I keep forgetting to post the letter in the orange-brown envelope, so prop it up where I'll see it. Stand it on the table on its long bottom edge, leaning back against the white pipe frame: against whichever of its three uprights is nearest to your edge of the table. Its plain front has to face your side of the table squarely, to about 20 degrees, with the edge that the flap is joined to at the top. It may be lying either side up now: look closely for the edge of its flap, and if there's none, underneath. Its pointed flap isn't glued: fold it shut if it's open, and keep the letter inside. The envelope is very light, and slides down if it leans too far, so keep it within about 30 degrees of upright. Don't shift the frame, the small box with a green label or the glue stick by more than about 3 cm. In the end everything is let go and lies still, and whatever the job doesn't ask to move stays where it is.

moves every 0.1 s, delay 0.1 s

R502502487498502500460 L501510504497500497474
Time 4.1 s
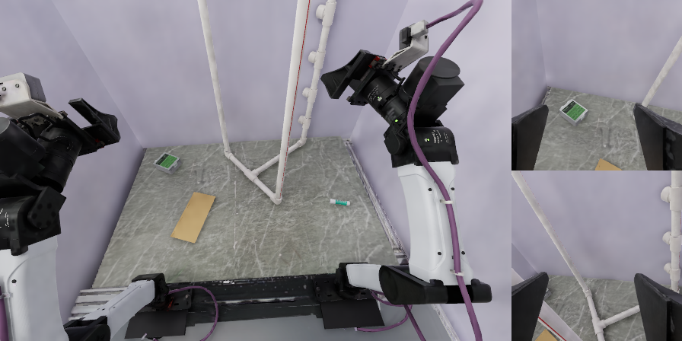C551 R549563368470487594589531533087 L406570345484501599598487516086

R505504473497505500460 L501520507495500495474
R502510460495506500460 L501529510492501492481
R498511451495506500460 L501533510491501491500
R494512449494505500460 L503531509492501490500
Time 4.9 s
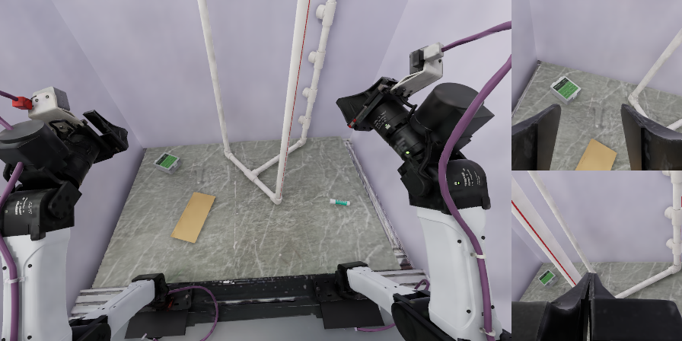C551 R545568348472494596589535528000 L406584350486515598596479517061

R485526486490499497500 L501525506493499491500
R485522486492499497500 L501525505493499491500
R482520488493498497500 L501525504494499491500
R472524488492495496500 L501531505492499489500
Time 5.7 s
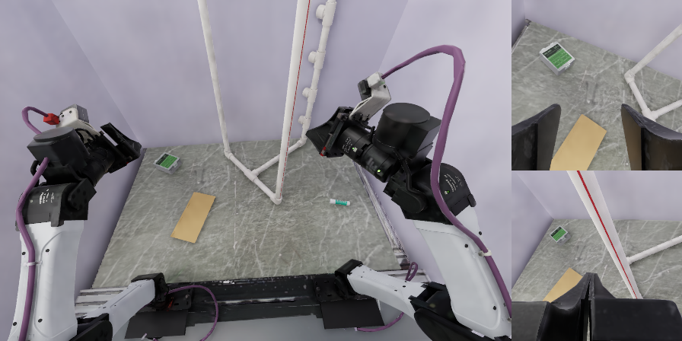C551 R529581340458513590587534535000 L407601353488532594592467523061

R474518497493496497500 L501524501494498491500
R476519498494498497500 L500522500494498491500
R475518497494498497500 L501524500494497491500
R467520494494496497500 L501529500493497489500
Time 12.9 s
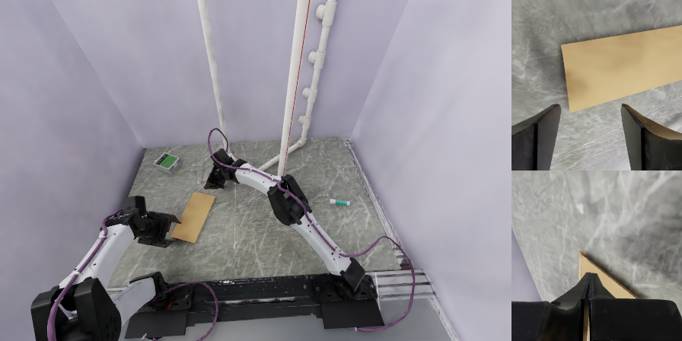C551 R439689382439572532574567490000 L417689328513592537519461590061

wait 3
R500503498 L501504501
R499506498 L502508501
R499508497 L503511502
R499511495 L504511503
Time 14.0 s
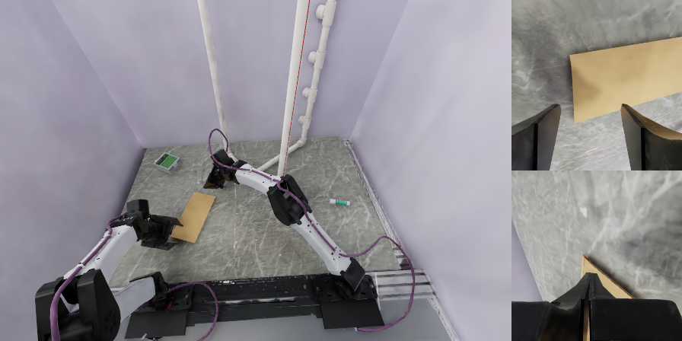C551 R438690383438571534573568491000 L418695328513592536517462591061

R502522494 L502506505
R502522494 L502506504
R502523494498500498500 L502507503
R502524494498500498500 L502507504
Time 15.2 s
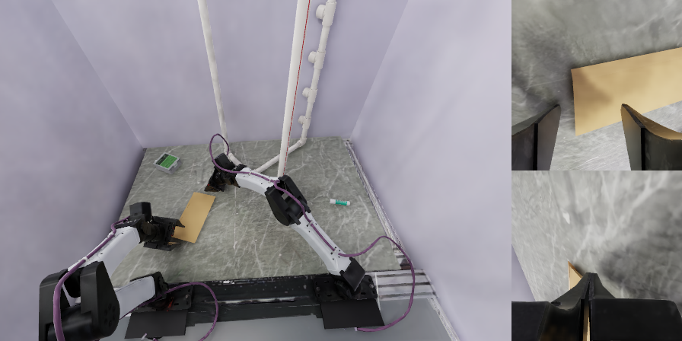C551 R439697383438571533573568490000 L418699329513592537517461590061

R501506497 L501503501
R501504497 L501503500
R501504497 L501503500
R501503497 L501503500
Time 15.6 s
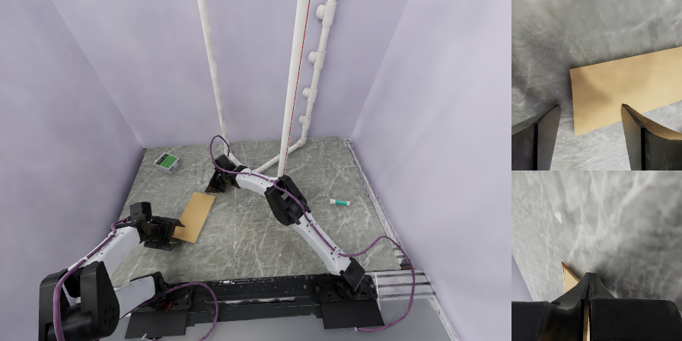C551 R439697382438571533573568490000 L418699329513592538517461590061

R501503497 L501503500
R502503497 L501503500
R501503497 L501503500
R502503497 L501503500
R501503497 L501503500
R502503497 L501503500
R502503497 L501503500
R501501497 L501501500
R501498497 L501499500
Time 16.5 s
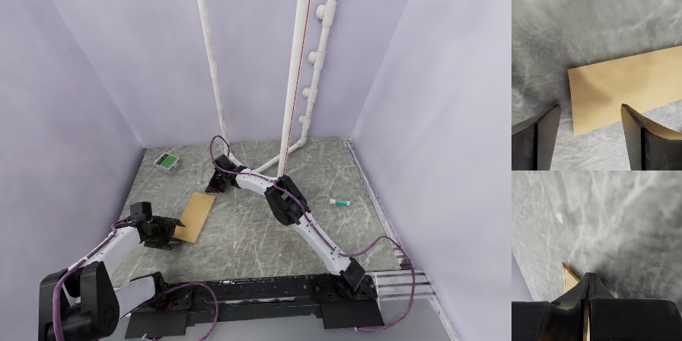C551 R439697382438571533572568490000 L418699329513592538518460590061

R500498493
R499498490 L501499501
R499499488 L500500501
R498499486 L500499502
R498499487 L501499503
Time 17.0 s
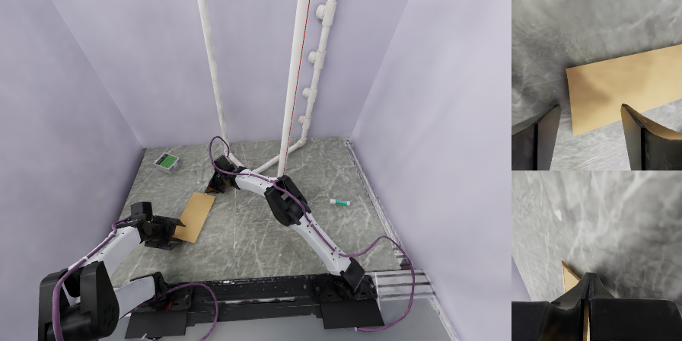C551 R439697381439571534573567490000 L418699329514591538518460590061

R497499487 L501499504
R497499488 L501499504
R497499488 L500499504
R497499489 L500499504
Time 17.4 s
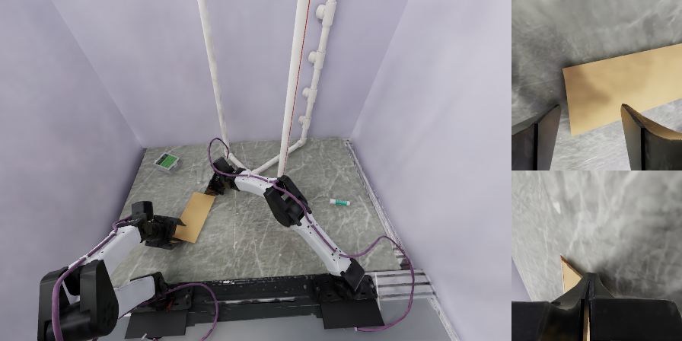C551 R438697379440572535573567489000 L419699330514591538518460590061

R497499489 L500499504
R498499489 L499499504
R498499489 L499499504
R498499490 L499499503
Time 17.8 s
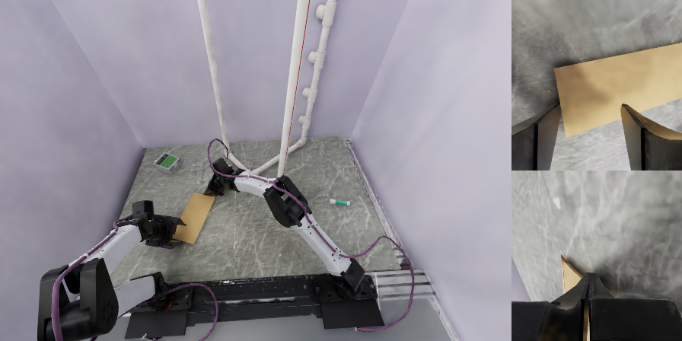C551 R438697378440571535573567490000 L419699330514591538518460590061

R498499490498498500500 L499499503
R498499490497498500500 L499499503
R498499490497497500500 L499499503
R498499490497497500500 L499499503
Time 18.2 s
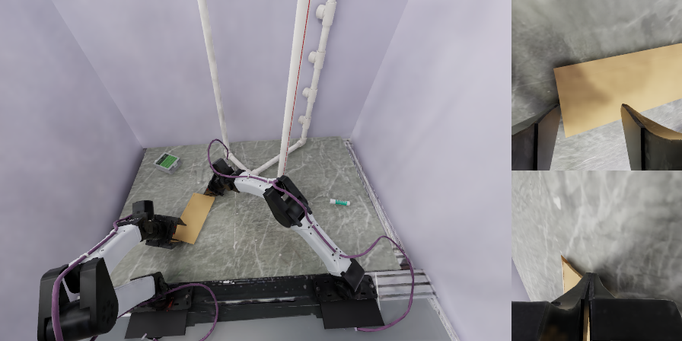C551 R438697378440571536573567490000 L419699330514592538518460590061

R498499491497498500500 L499499503
R498499491498498500500 L499499503
R498499492498498500500 L499499503
R498498493 L499499503
R497498493 L499499503
R497498494 L499499503
R497498494 L499499503
R497498494 L499499503
R497498494 L499499503
R497498495 L499499503
R497498495 L499499503
R497498495 L499499503
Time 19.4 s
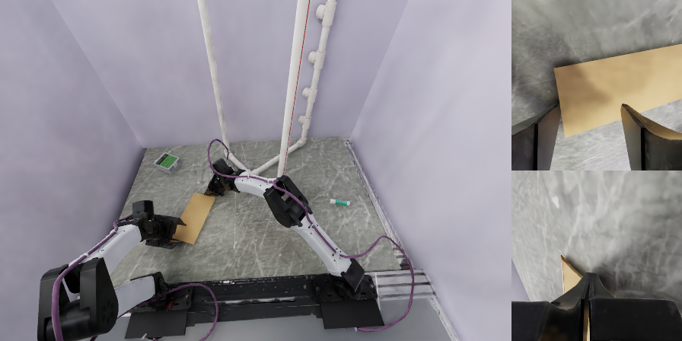C551 R438697378440572536574567489000 L419699330514592538518460590061

R497498495 L499499503
R497498495 L499499503
R497498495 L499499503
R497498495 L499499503
R497498495 L499499503
R497501496 L501497506
R497503497 L502495508
R497503497 L501491508499499495500
R497503497 L500487508500499488500
R497503497 L499483508500498481500
R497503497 L501477509501500475500
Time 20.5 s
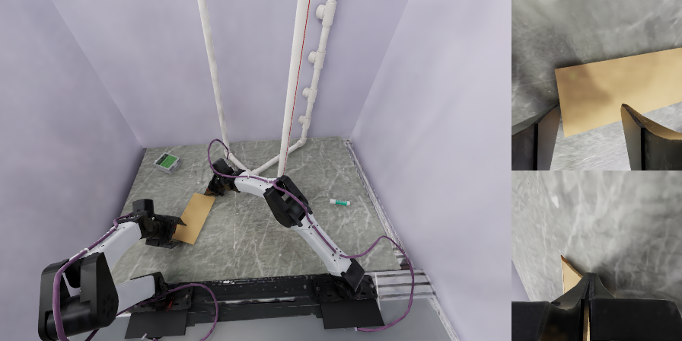C551 R438697378440572535574567489000 L419699330517592534515463592061

R498503499 L503473511503503473500
R500503502 L505468515507506472500
R501503504 L507467518510511473500
R501504504 L509467518513515474500
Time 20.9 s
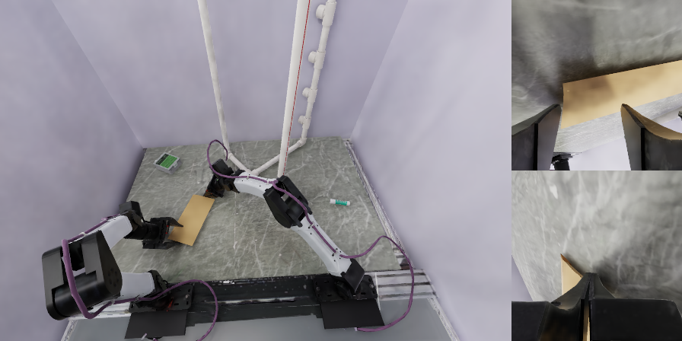C551 R438697376439572533574567489000 L417698329536589529504467594061

R501503504 L510466518516518478500
R501503504 L510465519519519481500
R501503504 L509463519521520484500
R501503503 L508464519522519486500
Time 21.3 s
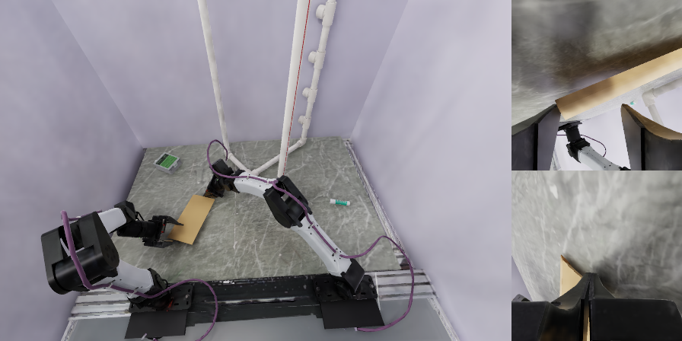C551 R438697376439572533574567490000 L419694329557579524514462591061

R500503503 L507464519524517486500
R501503503 L506464519525515486500
R500503503 L504458521528508488500
R500503503 L503452523530502490500
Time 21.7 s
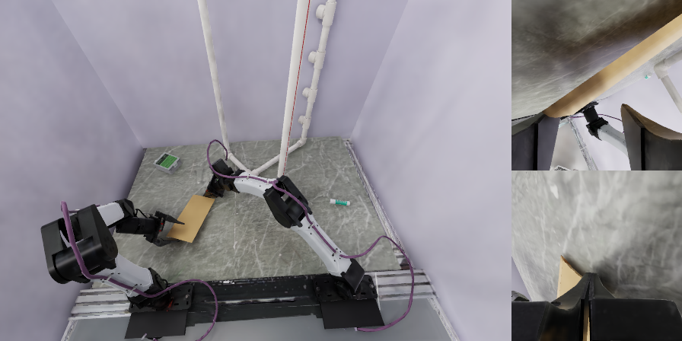C551 R438697376439572533574567490000 L421691329566572522523452585061

R500503503 L503446526532497492500
R500502502 L504442528534495493500
R500503500 L507446529533494492500
R502502502 L507457523526494492500
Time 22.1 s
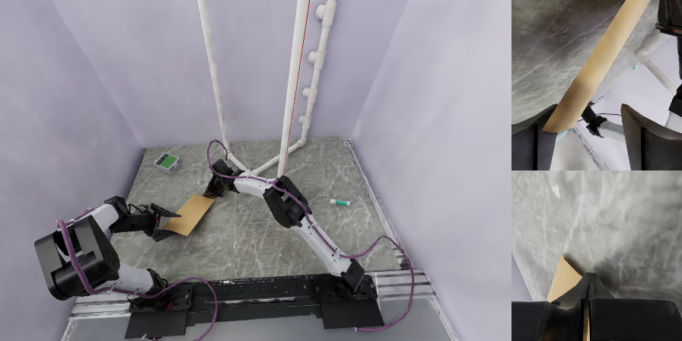C551 R437697376438571532573568491000 L420680334566563540522433571061

R505502507 L507468517518495492500
R508502510501503498500 L506474516514496493500
R508502511501503498500 L506478516512497494500
R508502510501503499500 L506481514511498495500
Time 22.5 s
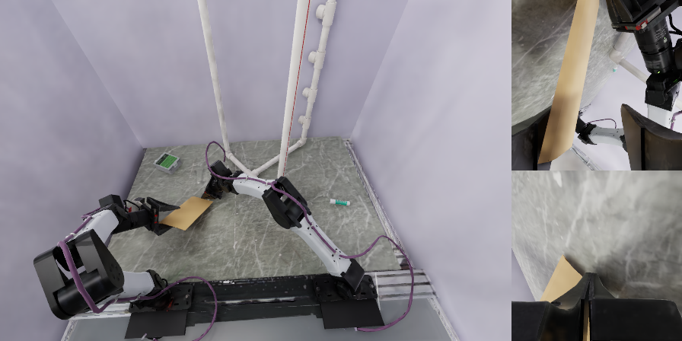C551 R436697374437571531573568491000 L421674339565554553516422560061

R507502509501503499500 L507482513510499496500
R505502507 L507482512510499497500
R505502507 L507482512510499497500
R505502507 L507483511510500497500
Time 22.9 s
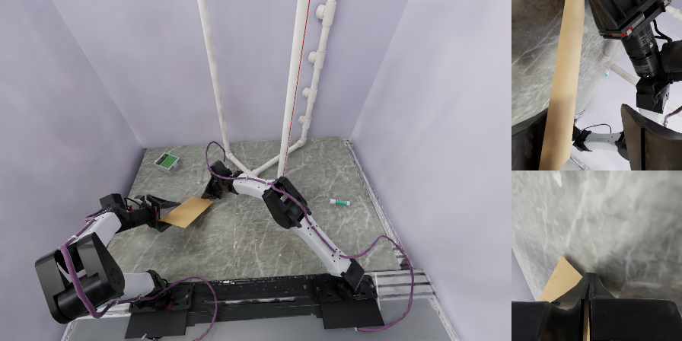C551 R436697374437571531573568491000 L422673342564550558513418556061

R505502506 L505484508509501497500
R505502506 L505485505507501497500
R505502506 L504486503506502497500
R504502506 L505487501505502497500
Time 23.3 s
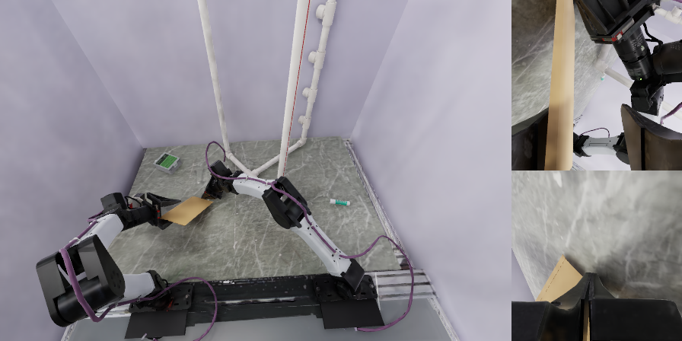C551 R436697374437571531573568491000 L422673345563548562512416553061

R504502505 L505486500505503497500
R503502503 L505487500504503498500
R502502501 L505488499504502498500
R501502499 L503491500503502499500
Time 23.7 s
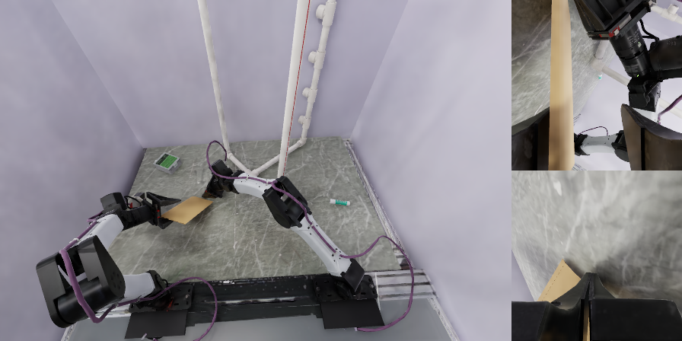C551 R437697376438571532573568491000 L423671345564545562511415551061

R501502499 L501494500
R501502499 L500498500
R501502499
R501502499
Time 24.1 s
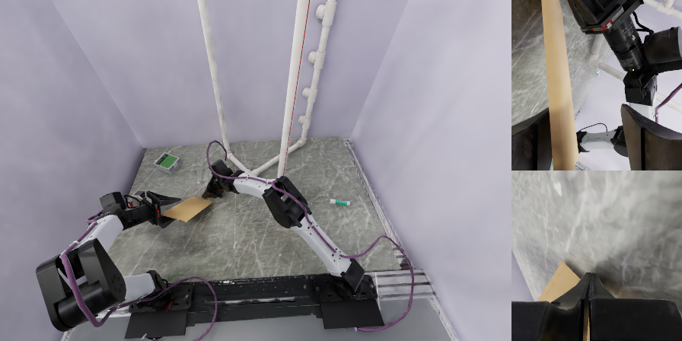C551 R437697376438571533573568491000 L423669345565543562511413549061

R501502499
R501502499
R501502499 L499500502
R501502499 L498500502
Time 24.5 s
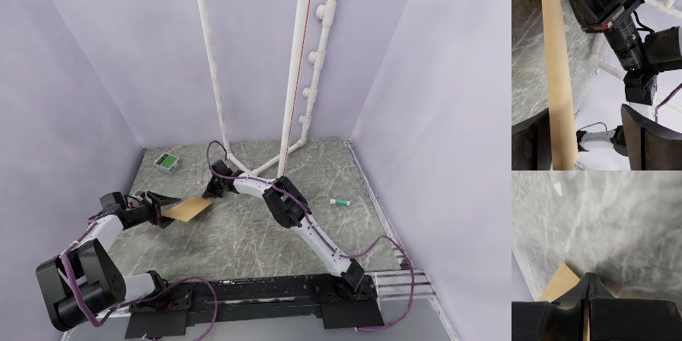C551 R437697376438571533573568491000 L423669344565543562511413549061

R501502499 L499501501
R501502499
R501502499
R501502499
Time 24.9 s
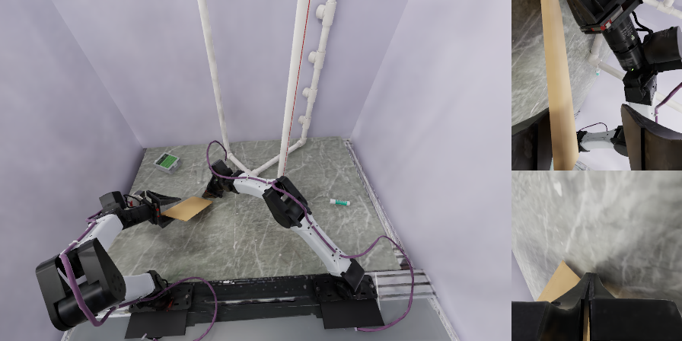C551 R437697376438571533573568491000 L423669345565543562511413548061

R501502499 L499501500499499500460
R501502499 L500501500499499500460
R501502499 L500501500499499500460
R501502499 L499501500499499500478
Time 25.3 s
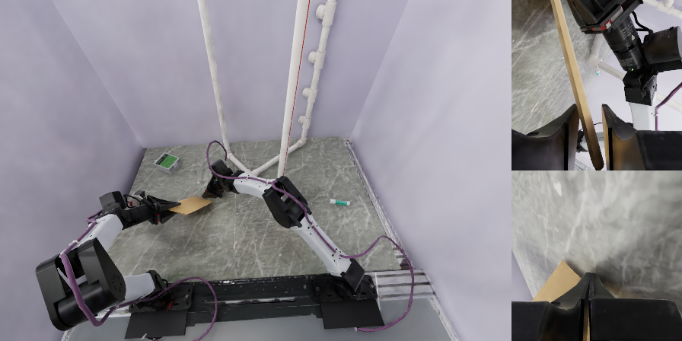C551 R437697376438571533573568491000 L423669345565543562511413549020

R501502499 L500501500499499500483
R499502494 L500497503503500500488
R494502486498496499500 L500493505506501500492
R493502485498496499500 L500493504506501500493
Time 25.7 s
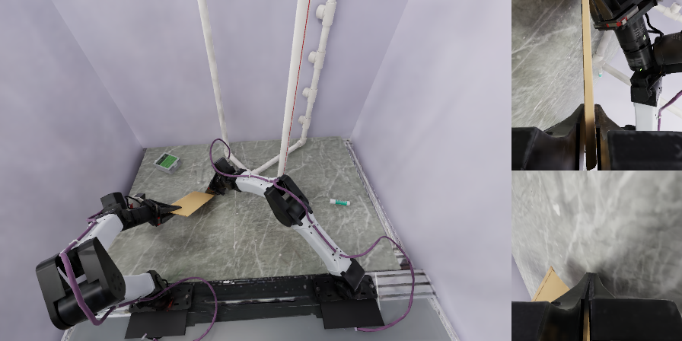C551 R439697380439571537572568489000 L423671344564547561511416554008

R493502485498496499500 L500493504506501500493
R495488489498496499500 L500493504505501500493
R496473492499496499500 L500493504505501500493
R500459491499497498500 L500493504505501500493
R503446489500497498500 L500494503505501500493
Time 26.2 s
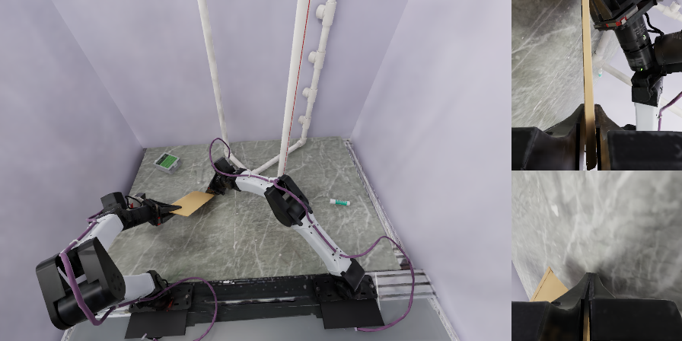C551 R440697380442572537574566488000 L424671344565546561511416553008

R504433487500497500500 L499495503504501500493
R500432488501497503500 L498496504504500501493
R500422485503496505500 L495497505503499503493
R493429485503496507500 L493502505502498505493
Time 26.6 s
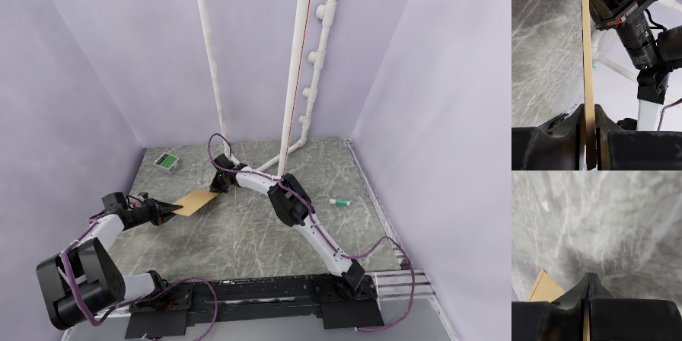C551 R445693379450578537580558486000 L426668343569541560509413549008

R496425478502495506500 L492506505500497505493
R491432478501495508500 L492509504497496505493
R492426472502494508500 L492510503496496504493
R487430474502493510500 L493511501495496504493
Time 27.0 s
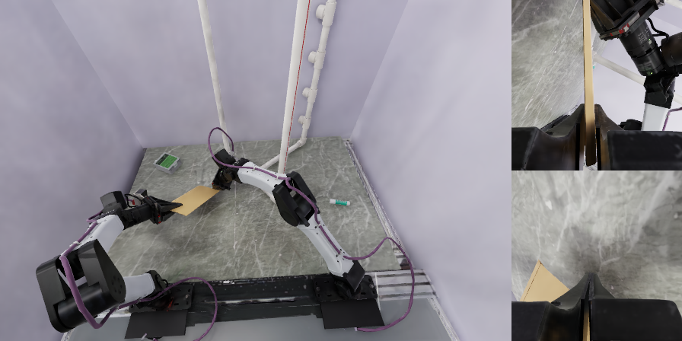C551 R449687379456581539583553484000 L425667345569539562510411545008

R483435476502492512500 L494510500494497503493
R478438478502491513500 L495510499494497502493
R482433472503491512500 L498509497494498501493
R482434473503492512500 L500507496494499500493
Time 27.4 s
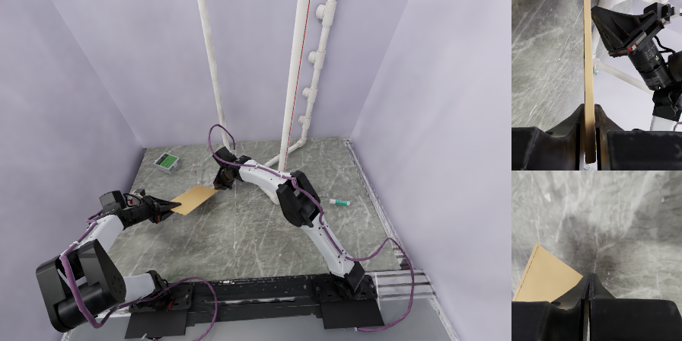C551 R452684377458582539585551484000 L424668346566541563512411545008

R481434476504492513500 L501505496495500499493
R484425476506494513500 L503502496496501497493
R488430493508497514500 L506502493496502496493
R498424497510500512500 L507503491495502496493
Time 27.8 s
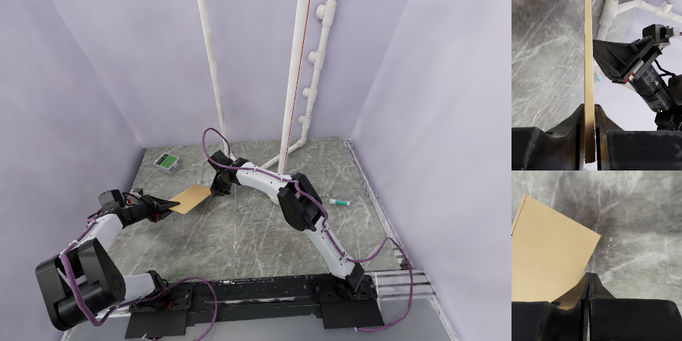C551 R451681364458586530588547488000 L422669347563544564514412546008

R495424507511501514500 L507502491496502496493
R493430510511501514500 L507501493497502496493
R492433512511502514500 L505500495498501497493
R495435506512501513500 L505500496
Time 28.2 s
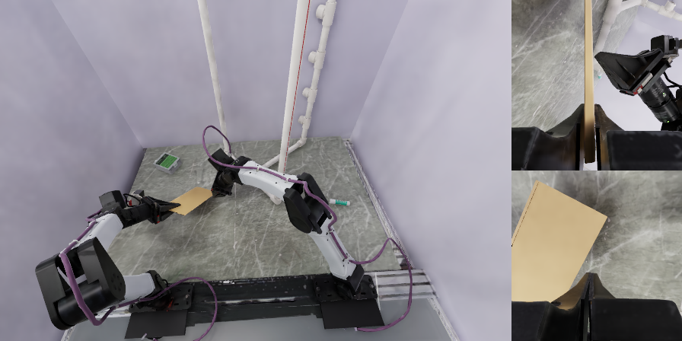C551 R453676362458585531588547489000 L422669346564545563513414549008

R498433501512501512500 L504500497
R498428498513501513500 L504499498
R491427504513501515500 L503500498
R490430506513502515500 L503501498
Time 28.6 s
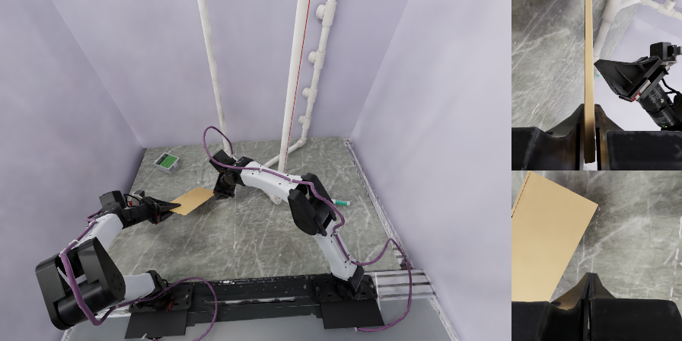C551 R456673358460586532589545490000 L423669345565544562512414549008

R491437508512502514500 L501501498
R493441507512502513500
R492440506512502513500
R491437506512502514500
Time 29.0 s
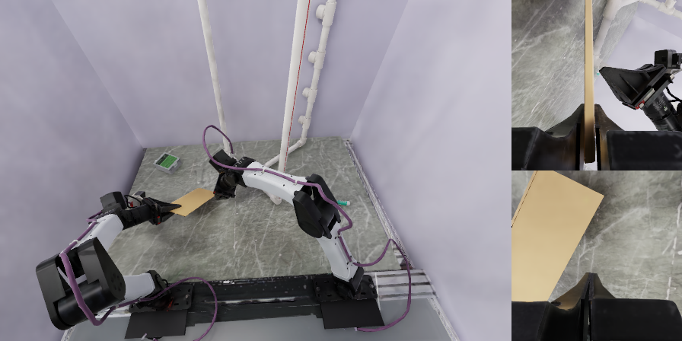C551 R458671356461586533589544490000 L423670345565544562511414549008

R491437507512501515500
R491438507512502515500
R491440509511502515500
R488442511511502515500
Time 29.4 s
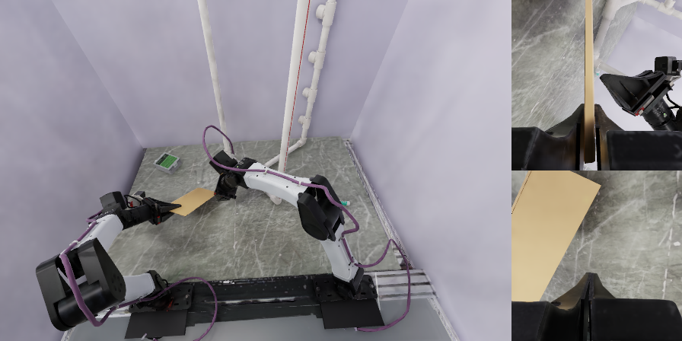C551 R459669354462586534590543491000 L423669345565544562511414549008

R487443512511502515500
R487444513510502515500
R487444513510502515500
R487444513510502515500
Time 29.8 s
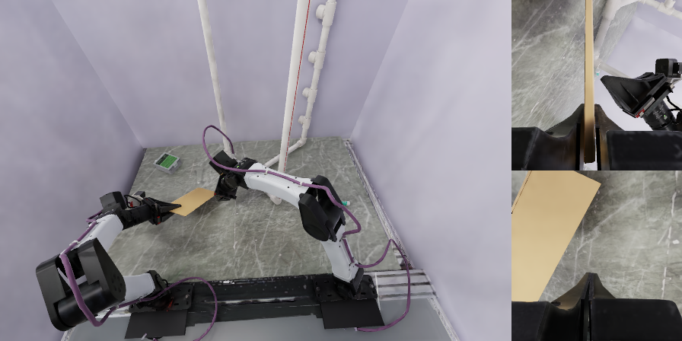C551 R459669354462586534590543492000 L423669345565544562511414549008

R487446513510502515500
R487453513509501514500
R488465512507501511500
R490482509504501507500
